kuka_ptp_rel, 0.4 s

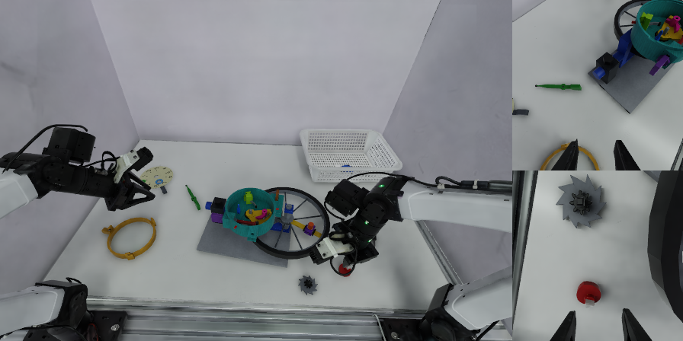R joints 46 81 50 -54 -2 -64, 163 -223 78, 3 9 -99, 94 34 6, 40. L joints -6 57 50 -45 34 37, 247 282 211, 44 -60 -67, -81 -59 -1, 25. Camera -174 11 666, 75 0 -66, 2 -100 2

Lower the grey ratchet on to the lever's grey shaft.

R: PTP_REL {A1 5.44, A2 -2.34, A3 -3.60, A4 7.81, A5 -4.10, A6 16.61}
R: GRIP(39.3)
L: GRIP(24.1)
